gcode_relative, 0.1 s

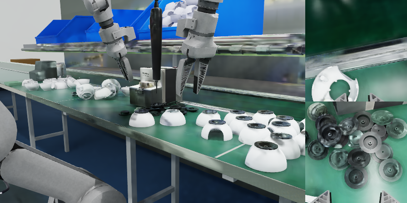R 573 -174 87, 5 29 -96, 99 -16 0, 58. L 647 227 90, 44 6 -90, -15 -98 -14, 23. Camera -73 -722 224, 66 73 -20, 74 -67 -1

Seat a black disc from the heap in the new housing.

T1 G91 G1 X10.1 Y3.3 Z-3.2 A-1.0 B0.3 C-0.1 S57.5
T2 G91 G1 X0.0 Y0.0 Z0.0 A0.0 B0.0 C0.0 S23.6
